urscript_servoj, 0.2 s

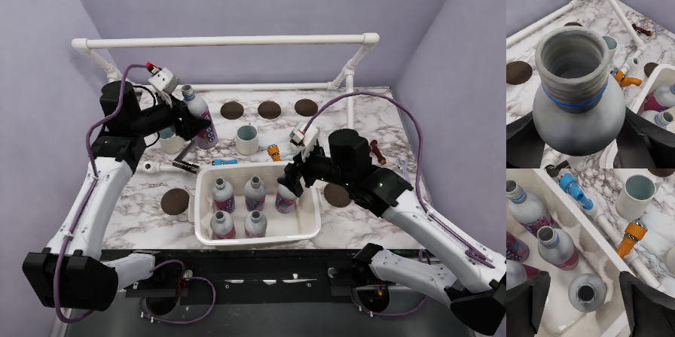R joints 38 57 55 -24 -14 -9, 232 -76 247, 52 72 -45, 81 -58 1, 73. L joints -5 71 67 -9 46 1, 350 155 328, 60 -78 -17, -77 -63 14, 64. Camera -112 25 855, 49 -1 -87, -2 -100 0
servoj([0.6606, 1.0012, 0.9529, -0.4270, -0.2386, -0.1529]) # right
rq_move(54) # right
servoj([-0.0956, 1.2434, 1.1678, -0.1591, 0.8113, 0.0212]) # left
rq_move(78) # left

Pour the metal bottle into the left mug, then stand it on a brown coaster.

servoj([0.6572, 0.9840, 0.9276, -0.4423, -0.2464, -0.1451]) # right
rq_move(52) # right
servoj([0.0169, 1.3741, 0.9897, 0.2877, 0.7013, -0.2510]) # left
rq_move(97) # left
